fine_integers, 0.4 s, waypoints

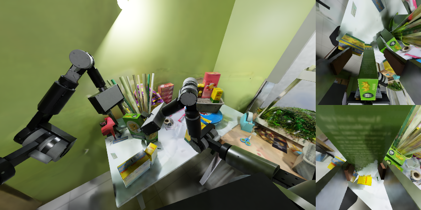R 495 -20 260, 40 55 -74, 81 -58 1, 33. L 564 81 280, -19 -27 -95, 81 -58 0, 62. Base. Head -14 34. Camera 128 -12 643, 80 -20 -57, -25 -97 0
49467,-1951,26017,-23590,-12181,-9259,3309,56422,8080,27978,26294,13492,-4402,6158,0,0,0,-2481,5997

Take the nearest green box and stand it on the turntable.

49467,-1947,26015,-23606,-12185,-9272,2608,56423,8072,27977,26295,13519,-4418,6238,-816,-374,-380,-2479,5973
